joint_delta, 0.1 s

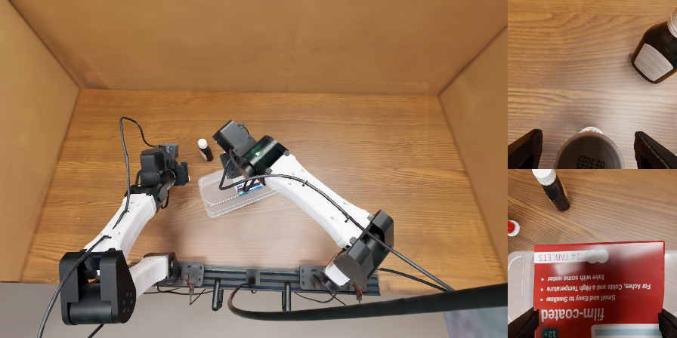R joints 48 97 94 -61 10 23, 302 38 233, 44 22 -87, 41 -91 -2, 63. L joints 3 72 34 -10 0 1, 332 265 109, 65 3 -76, 4 -100 0, 58. Camera -8 -21 874, 41 3 -91, 3 -100 -2

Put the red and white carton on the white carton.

R505502454521515509497 L500500500500500500501
